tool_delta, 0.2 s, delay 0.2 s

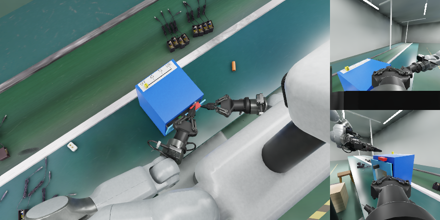R 166 1061 330, -98 18 3, 3 1 100, 0. L 123 953 297, 39 26 88, 92 -1 -40, 0. Camera 1242, 1 96 28, 100 -1 0

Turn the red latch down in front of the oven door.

R504507504499501500500 L500500500500500500500
